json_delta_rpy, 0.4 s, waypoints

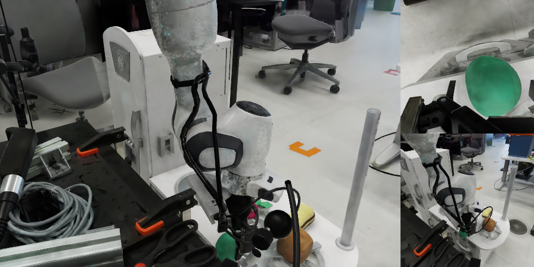R 511 -43 33, -10 2 -99, 19 98 0, 87. Camera 125 -512 663, 48 73 -49, 84 -54 0

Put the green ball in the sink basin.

{"arm": {"position": {"x": 0.6, "y": 0.4, "z": 0.6}, "rotation": {"roll": -0.1, "pitch": -0.1, "yaw": 0.2}, "grip": 0.54}}
